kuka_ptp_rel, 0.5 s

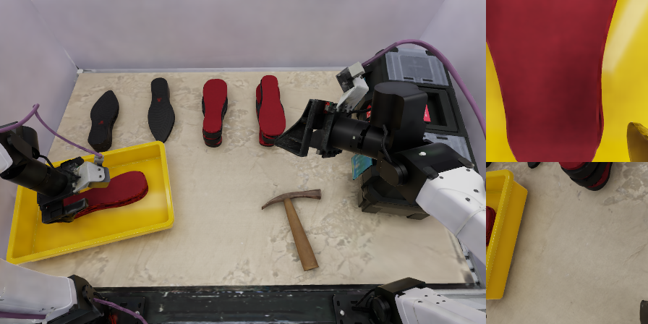R joints 15 70 51 -11 -31 24, 314 -117 226, 58 69 -42, 41 -70 -58, 90. L joints 25 93 57 -54 10 94, 246 424 47, 6 -16 -99, -94 -35 0, 80. Camera 0 -7 694, 49 -1 -87, -1 -100 0

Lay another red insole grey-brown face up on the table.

R: PTP_REL {A1 -0.03, A2 -0.02, A3 0.01, A4 -0.06, A5 -0.28, A6 0.01}
R: GRIP(90.4)
L: GRIP(39.0)
